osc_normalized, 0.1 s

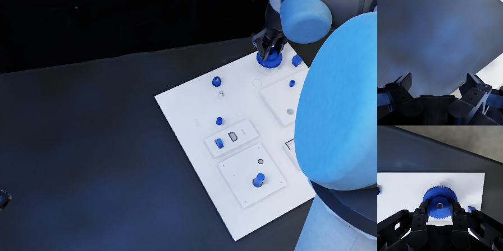R 623 -306 68, 0 0 -100, 26 -96 0, 31. L 334 241 304, -1 -1 -100, -68 -73 1, 85. Camera 148 -1 748, 43 -9 -90, -21 -98 0

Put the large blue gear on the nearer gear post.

[-0.008, 0.024, 0.000, 0.000, 0.000, 0.000, 1.00, 0.000, 0.000, 0.000, 0.000, 0.000, 0.000, -1.00]
